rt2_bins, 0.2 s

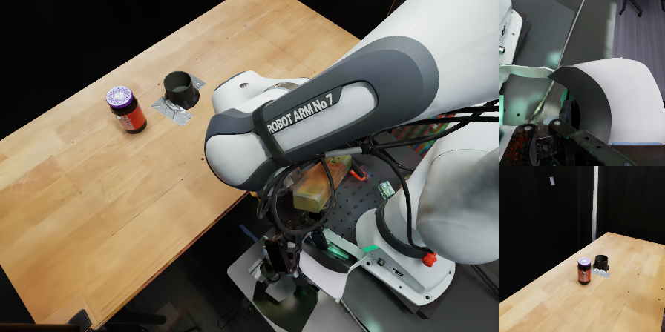R 59 214 189, -77 12 -62, -20 89 41, 88. Camera 61 362 770, 34 -29 -89, -65 -76 0

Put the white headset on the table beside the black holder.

0 128 128 128 128 128 128 1
